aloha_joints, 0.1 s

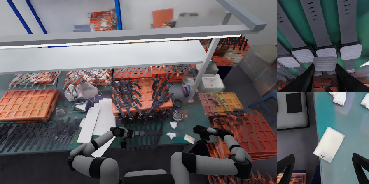R joints 0 102 -20 -93 29 -30 -62, 331 -437 102, 4 49 -87, 100 -8 0, 89. L joints -37 51 -59 -113 -86 -40 -49, 410 110 47, 35 -7 -94, 24 97 2, 32. Camera -47 31 1179, 63 -3 -78, -6 -100 -1
[-0.642, 0.884, -1.036, -1.969, -1.497, -0.698, -0.850, 0.36, -0.006, 1.785, -0.358, -1.624, 0.510, -0.525, -1.078, 0.99]

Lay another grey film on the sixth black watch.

[-0.636, 0.790, -1.040, -1.948, -1.427, -0.651, -0.981, 0.29, -0.006, 1.785, -0.358, -1.624, 0.510, -0.525, -1.078, 0.99]
